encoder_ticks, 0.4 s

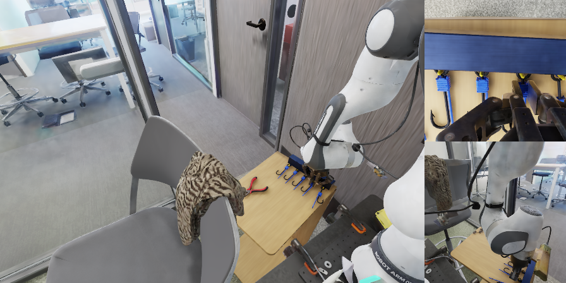R joints -34 35 2 -149 0 183 -131, 333 -191 40, 0 5 -100, -99 -12 -1, 14. Camera 70 435 840, 65 -35 -67, -54 -83 -9
1658,2449,2074,355,2054,4127,563,14

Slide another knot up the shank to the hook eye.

1655,2455,2071,365,2044,4125,562,0
